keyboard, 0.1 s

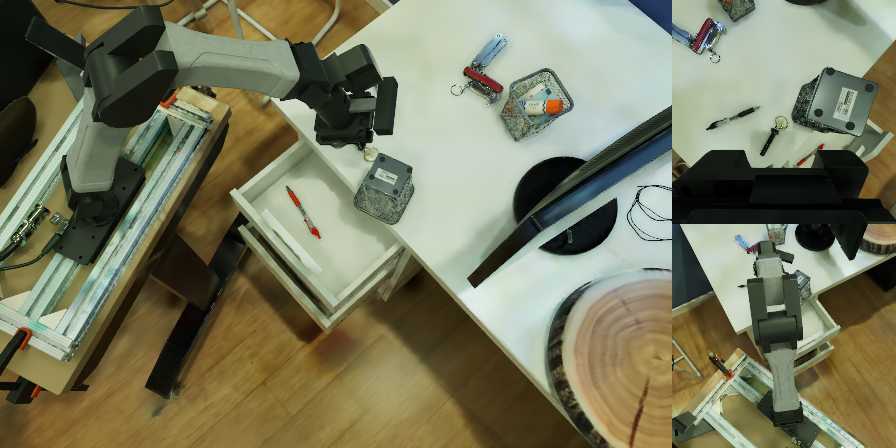R 5 945 453, 38 92 0, -13 5 -99, 30. Camera 1031, 0 96 29, 100 0 0

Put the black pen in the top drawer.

> d9 r1 w8 q9 z5
